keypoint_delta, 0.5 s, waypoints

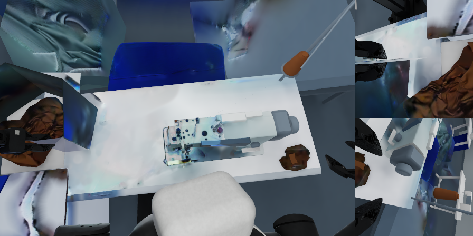R 588 844 147, -40 58 71, 86 -3 51, 92. L -473 845 162, 43 90 11, -9 -8 99, 5. Camera 1091, 0 95 30, 100 0 0

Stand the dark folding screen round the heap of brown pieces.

L500516501502501496501500505
